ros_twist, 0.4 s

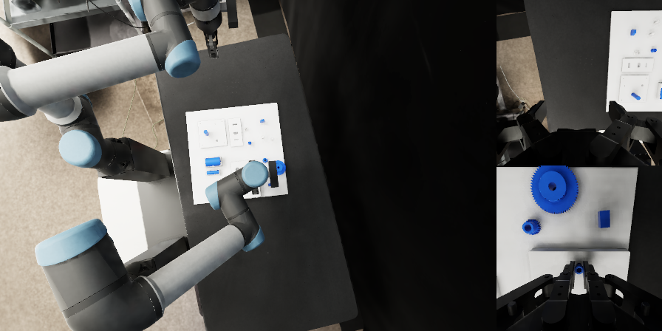R 531 25 44, 0 0 -100, -14 -99 0, 11. L 510 454 301, 0 0 -100, -15 -99 0, 85. Camera 500 -19 1081, 2 9 -100, 97 -25 0

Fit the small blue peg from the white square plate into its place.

right_twist: {linear: {x: -0.002, y: -0.001, z: 0.079}, angular: {x: 0.00, y: 0.00, z: 0.00}}
right_gripper: {position: 0.000}
left_twist: {linear: {x: 0.000, y: 0.000, z: 0.000}, angular: {x: 0.00, y: 0.00, z: 0.00}}
left_gripper: {position: 0.085}
